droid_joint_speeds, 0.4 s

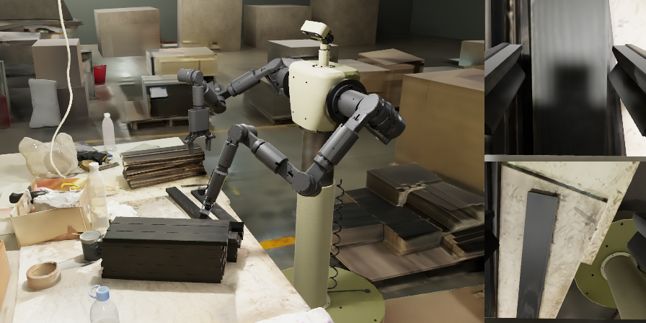R joints -37 62 63 -98 54 131 110, 412 -343 187, 0 0 -100, -95 -30 0, 77. L joints -128 -94 144 -89 -13 101 -29, 550 178 116, 36 -5 -93, -44 -89 -13, 55. Camera 951 1673 903, -33 -88 -34, -94 35 0

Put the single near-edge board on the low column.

[0.00, 0.00, 0.00, 0.00, 0.00, 0.00, 0.00, 0.00, -0.14, -0.03, -0.05, -0.04, -0.08, 0.15, 0.00, 0.25]
